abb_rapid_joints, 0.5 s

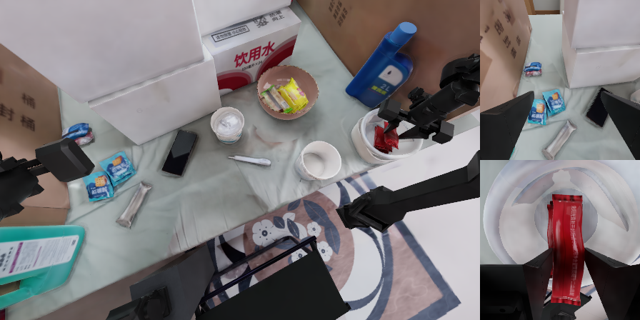R joints -52 99 71 -66 0 0, 178 -539 81, -4 5 -100, -79 -62 0, 38. L joints -1 70 73 -43 0 1, 354 305 287, 77 -2 -64, -2 -100 0, 86. Camera 117 20 594, 30 -12 -95, -37 -93 0
T_ROB_R: MoveAbsJ [-52.4,99.3,71.4,-65.9,-0.1,-0.4], vmax, fine, tool0;
T_ROB_R: g_MoveTo 38.4;
T_ROB_L: MoveAbsJ [-0.6,70.0,73.3,-43.4,0.4,0.5], vmax, fine, tool0;
T_ROB_L: g_MoveTo 86.0;

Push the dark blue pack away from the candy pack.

T_ROB_R: MoveAbsJ [-52.2,99.3,71.4,-66.0,-0.1,-0.2], vmax, fine, tool0;
T_ROB_R: g_MoveTo 54.5;
